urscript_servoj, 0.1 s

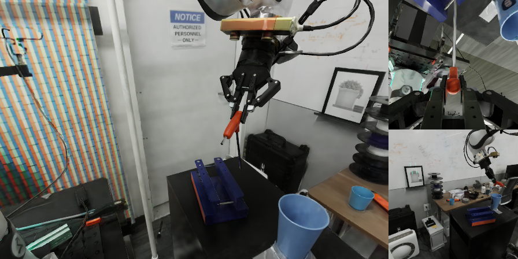R joints 8 17 -2 -100 -14 83 -21, 480 -11 299, -52 -29 -80, 49 -87 -1, 18. Camera 214 -310 446, 42 81 -41, 88 -47 -2
servoj([0.1405, 0.3002, -0.0288, -1.7376, -0.2358, 1.4447, -0.3711])
rq_move(202)

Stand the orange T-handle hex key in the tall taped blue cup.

servoj([0.1654, 0.3990, -0.0414, -1.5739, -0.3101, 1.3150, -0.3315])
rq_move(255)
